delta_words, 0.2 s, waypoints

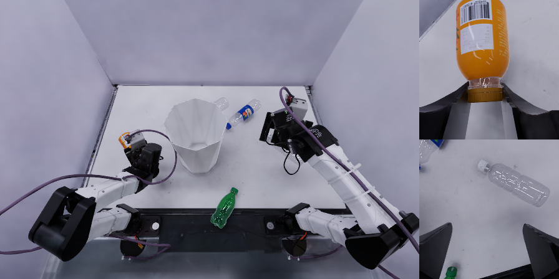R 253 618 380, 22 69 69, 96 -1 -29, 93. L -315 768 389, -58 36 73, 80 13 58, 38. Camera 854, 0 86 51, 100 0 0

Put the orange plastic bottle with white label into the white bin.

R right 0 tipaway 0 L right 13 up 18 away 3 tipnear 4 cw 4 tipleft 2 close 38
